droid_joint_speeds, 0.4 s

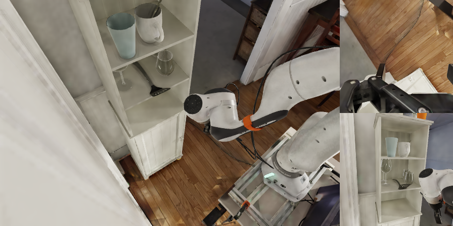R joints 9 -9 24 -148 -27 123 10, 352 120 510, 3 -49 -87, -66 64 -39, 88. Camera 79 605 1396, 41 -34 -85, -63 -77 0

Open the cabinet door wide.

[-0.01, 0.35, 0.00, -0.02, -0.51, 0.20, 0.04, 0.00]
